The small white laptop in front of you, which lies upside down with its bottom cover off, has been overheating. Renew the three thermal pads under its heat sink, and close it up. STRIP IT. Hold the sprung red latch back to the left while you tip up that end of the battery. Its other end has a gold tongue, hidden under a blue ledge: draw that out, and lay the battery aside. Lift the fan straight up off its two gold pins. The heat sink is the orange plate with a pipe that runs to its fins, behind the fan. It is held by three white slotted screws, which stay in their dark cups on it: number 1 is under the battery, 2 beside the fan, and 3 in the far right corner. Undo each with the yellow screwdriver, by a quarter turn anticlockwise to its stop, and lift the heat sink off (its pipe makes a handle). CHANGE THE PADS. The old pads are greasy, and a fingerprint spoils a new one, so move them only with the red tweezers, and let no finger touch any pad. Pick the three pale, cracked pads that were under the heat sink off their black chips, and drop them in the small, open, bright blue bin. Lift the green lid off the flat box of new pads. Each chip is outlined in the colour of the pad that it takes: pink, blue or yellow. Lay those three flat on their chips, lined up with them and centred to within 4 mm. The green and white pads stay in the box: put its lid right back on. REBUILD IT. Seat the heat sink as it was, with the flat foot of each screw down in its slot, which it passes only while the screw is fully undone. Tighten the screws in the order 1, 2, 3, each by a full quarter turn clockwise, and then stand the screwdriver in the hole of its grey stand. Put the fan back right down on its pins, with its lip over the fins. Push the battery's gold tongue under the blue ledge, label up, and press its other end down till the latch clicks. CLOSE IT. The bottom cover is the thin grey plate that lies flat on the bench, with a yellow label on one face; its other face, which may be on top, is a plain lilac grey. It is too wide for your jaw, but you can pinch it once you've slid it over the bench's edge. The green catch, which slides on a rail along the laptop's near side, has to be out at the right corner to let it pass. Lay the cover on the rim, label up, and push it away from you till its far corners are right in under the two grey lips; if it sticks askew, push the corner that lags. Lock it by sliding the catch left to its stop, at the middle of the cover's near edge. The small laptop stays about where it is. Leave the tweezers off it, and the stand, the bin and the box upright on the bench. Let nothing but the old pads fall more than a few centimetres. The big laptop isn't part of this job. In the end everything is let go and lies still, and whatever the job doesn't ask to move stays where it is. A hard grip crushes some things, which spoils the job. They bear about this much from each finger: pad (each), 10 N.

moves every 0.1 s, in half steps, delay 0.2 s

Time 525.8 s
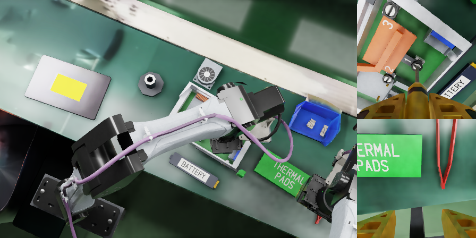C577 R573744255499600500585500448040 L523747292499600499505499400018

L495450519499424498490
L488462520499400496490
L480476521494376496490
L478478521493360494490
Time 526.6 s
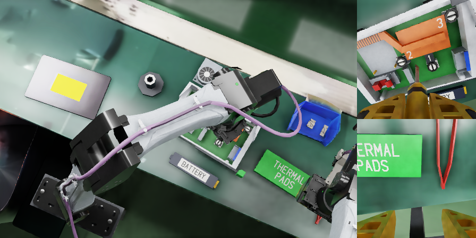C577 R573744255499600500585500448040 L520744299498600501573502432018

L494472511497380486490
L501468513499388485490
L502468510498400484490
L502468510498410484490
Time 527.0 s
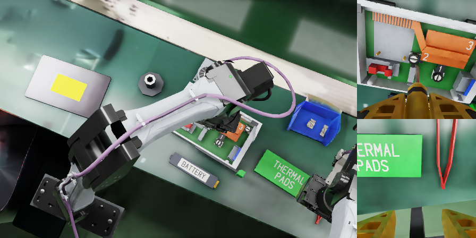C577 R573744255499600500585500448040 L517746302497600500597503476018

L503472507499424485490
L504474505499434485490
L507478502497448486490
L506482500497460486490
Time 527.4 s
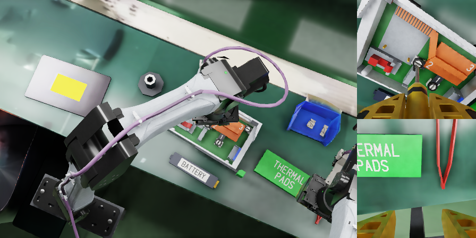C577 R573744255499600500585500448040 L516746304498600501600502506018

L507478502497468486490
L508474499497472486490
L508470499497476486490
L508470499497476486490
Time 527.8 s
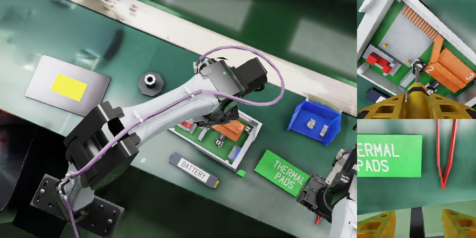C577 R573744255499600500585500448040 L516748304498600501599502514019

L507470497497478486490
L508468499497478486490
L507472497498480488490
L509480496496484491490
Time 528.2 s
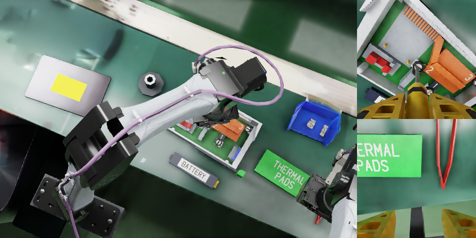C577 R573744255499600500585500448040 L516746304499600501599500517019

L509490495496490495490
L507496495497494497490
L506498498
L504498500
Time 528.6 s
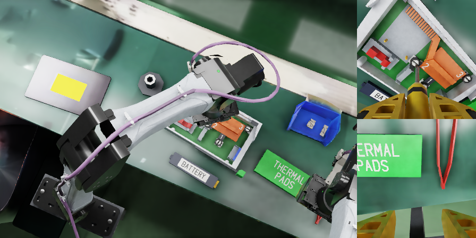C577 R573744255499600500585500448040 L516744304503600501597497524019

hold
hold
hold
hold
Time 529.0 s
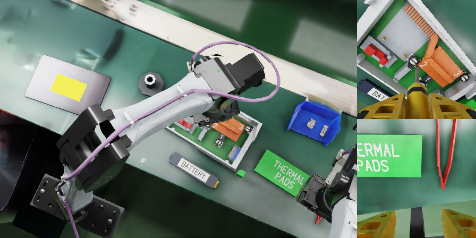C577 R573744255499600500585500448040 L517744304504600501597496525019

hold
L497506499500504504490
L497510499500506504490
L496512501498506505490
L494518500496506506490
L494518500496506506490
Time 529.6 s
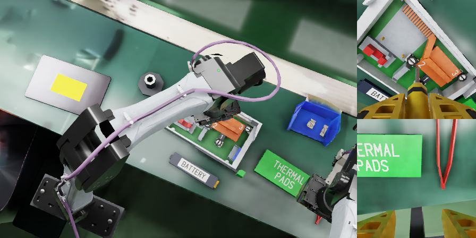C577 R573744255499600500585500448040 L517743304505600501597495525019

L493518498497506508490
L493518498497506508490
L493518498497506508490
L493520498497504508490
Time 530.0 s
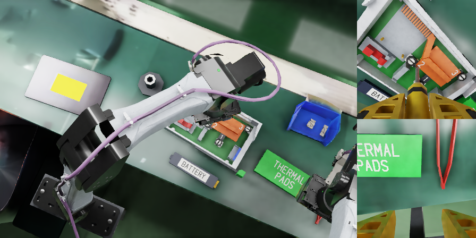C577 R573744255499600500585500448040 L518743304505600501597495524019

L493520498497504508490
L493518498496504506490
L493512498498504505490
L495504498
L496502500
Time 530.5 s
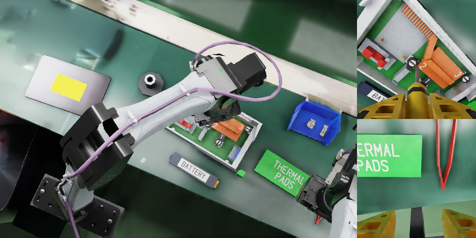C577 R573744255499600500585500448040 L517745304503600500598497522019

L497502499
hold
hold
hold
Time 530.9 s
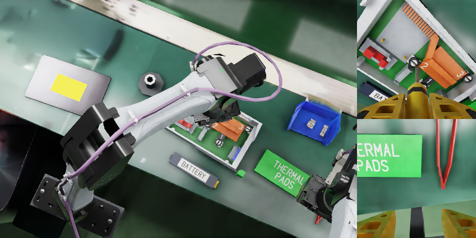C577 R573744255499600500585500448040 L517745304502600499598498522019

hold
L498502501
L496504501
L496504501
L496504501
L496504500
L497504499
L497504499
L497504499
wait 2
L503498503
L503498503
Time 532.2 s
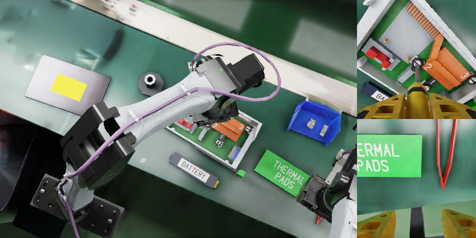C577 R573744255499600500585500448040 L516746304501600498598500522019

L503498503
L503498503
L503496503
L503496501
hold
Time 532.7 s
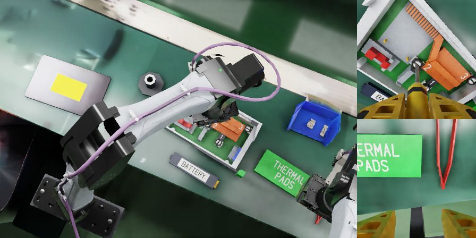C577 R573744255499600500585500448040 L516746304501600499598499521019

hold
L500500500500500500490
L500502500499500503490
L500506500
L500508500
L500510500498500505490
L499514498
L499514498
L499512498
L499512498
L499512498
L499512498
L499512498
L500510500
L500504500
hold
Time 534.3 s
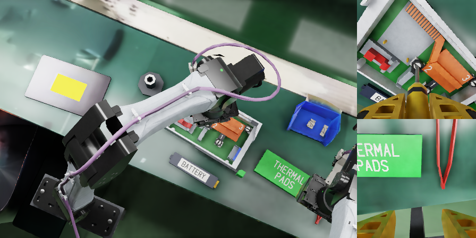C577 R573744255500600500585500448040 L516748304500600498598501522019

hold
L500502500500512500490
L500502500501524497490
L500502500501552497490
L500502500499576498490
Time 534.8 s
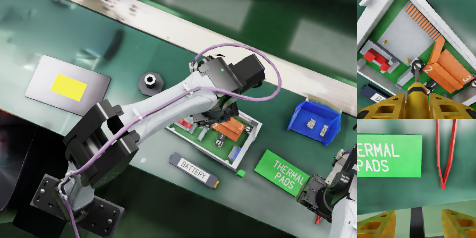C577 R573744255500600500585500448040 L516748304500600498598501518019

L500502500499602498490
L500502500499618498490
L500502500500630500490
L500502500500636500490
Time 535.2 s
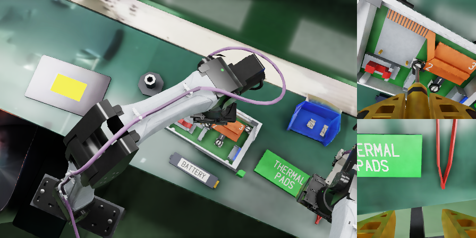C577 R573744255500600500585500448040 L516748304500600498598499478018

L498502501501640502490
L497502503501640502490
L497502503501634502490
L497502503501628504490
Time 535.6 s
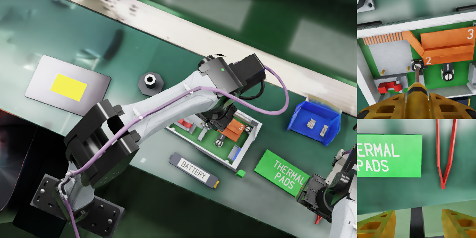C577 R573744255500600500585500448040 L516748304500600498566498424018

L494502502501612504490
L495502504501596504490
L495502504501570504490
L495502504501550504490
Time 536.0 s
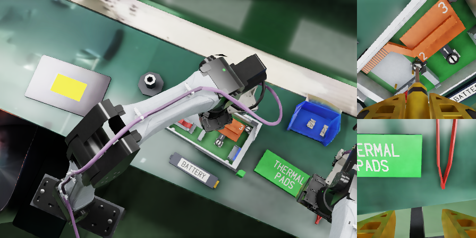C577 R573744255500600500585500448040 L517748304500600497516497401018

L495502504503530503490
L493502505503518503490
L493502505503514503490
L493502505503512503490
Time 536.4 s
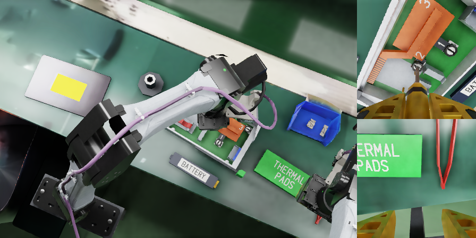C577 R573744255499600500585500448040 L517748304499600497501497400018

L495502504503512503490
L493504503503510503490
L493502505503506503490
L493502505503504503490
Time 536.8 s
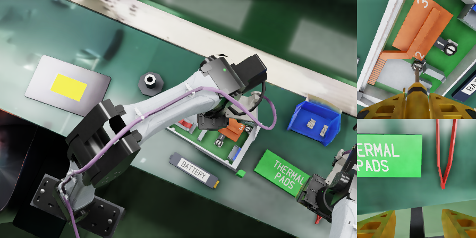C577 R573744255499600500585500448040 L517748304499600497497497400018

L495502504
L495502504
L495502504
L495502504
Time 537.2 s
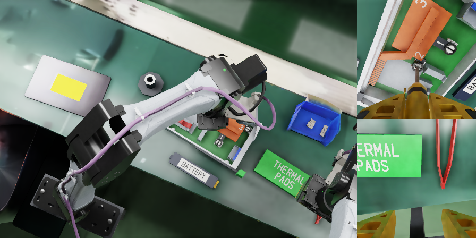C577 R573744255500600500585500448040 L517748304499600497496497400018

L494502502
L496502501
L496502501
L496500501501482502490
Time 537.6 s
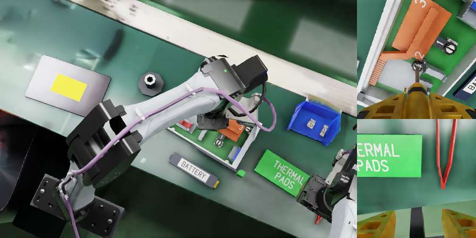C577 R573744255500600500585500448040 L517748304499600498495498400018

L494498502501464502490
L496492501503466501490
L498486501504472499490
L498478501505480496490
L499472503506482493490
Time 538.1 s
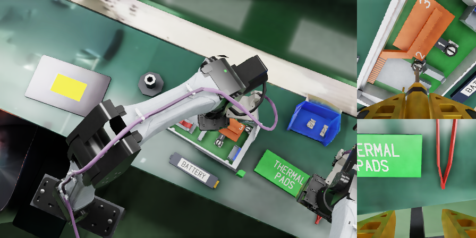C577 R573744255500600500585500448040 L517748304499600498502498400018

L499460503503482497490
L499448503502482499490
L507442502500468500490
L516440498498454501490
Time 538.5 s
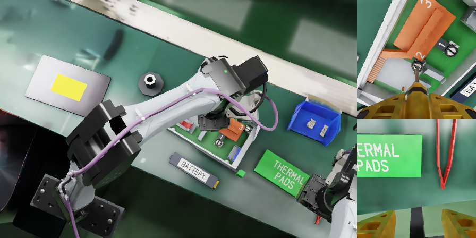C577 R573744255500600500585500448040 L517748304498600499503499400018

L531448490499424496490
L539476479492400495490
L546494469487376494490
L560496466488362492490
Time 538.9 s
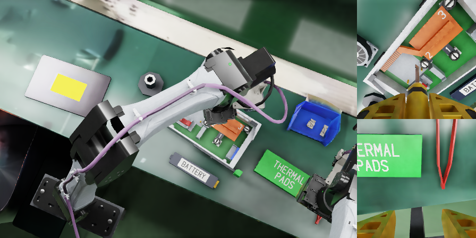C577 R573744255500600500585500448040 L520741308498600503523504403018

L567488468491354488490
L567486468491352487490
L561486468491360487490
L555488470489366487490
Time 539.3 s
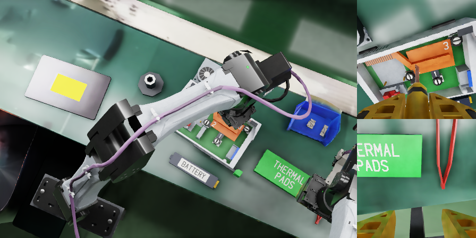C577 R573744255500600500585500448040 L528743306498600504572504430018

L551488470487378488490
L549488471487388488490
L543486468487400488490
L539486468487410488490
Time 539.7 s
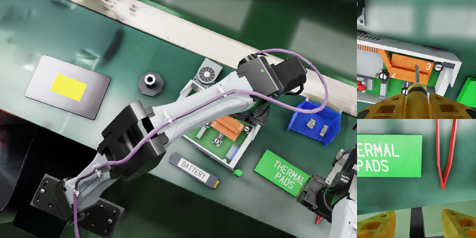C577 R573744255500600500585500448040 L535743306499600504597502475018

L533490468487424490490
L528494472486434491490
L522500474486448491490
L518502474486460492490
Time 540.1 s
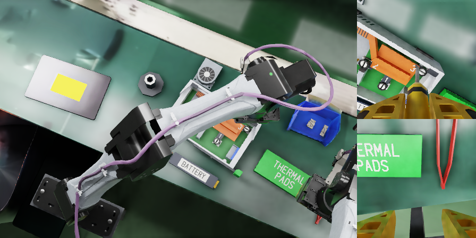C577 R573744255500600500585500448040 L539744305501600505600499505018

L516498475486470492490
L516498475486476492490
L516498475488480492490
L516496475487480490490
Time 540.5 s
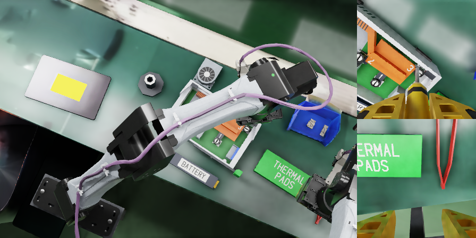C577 R573744255500600500585500448040 L539744305500600505599499513019

L516496475487480490490
L515496477488482492490
L512494482490486491490
L508494488493490494490
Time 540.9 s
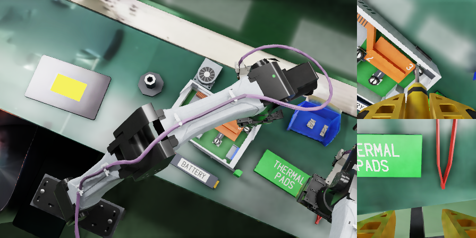C577 R573744255500600500585500448040 L539745303501600503598499518019

L507494495496494495490
L504494499
L503494501
L501494502
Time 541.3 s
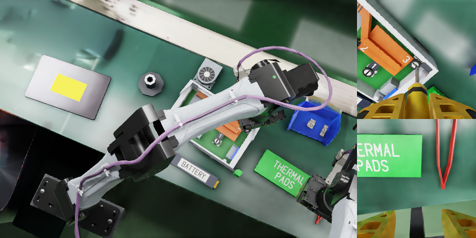C577 R573744255500600500585500448040 L540745302503600500597497522019

L501494504
L501496502
L499496503
L499496503
L499496503
L499496503
L498496501
L497498499500504500490
L497502497499506503490
L496504495499508503490
L494506496500510504490
L494506496500508504490
L494506496500508504490
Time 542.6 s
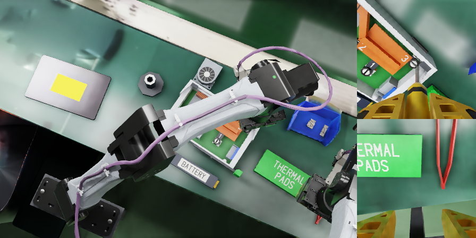C577 R573744255500600500585500448040 L541745302503600500598497521019

L495506493499506503490
L495506493499506503490
L496506495
L499502496
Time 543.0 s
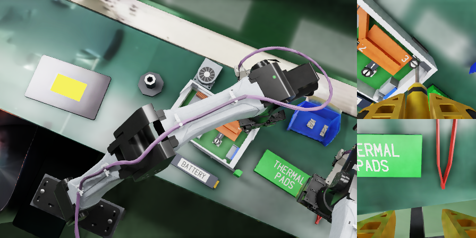C577 R573744255500600500585500448040 L540745301502600499598498520019

hold
hold
hold
hold
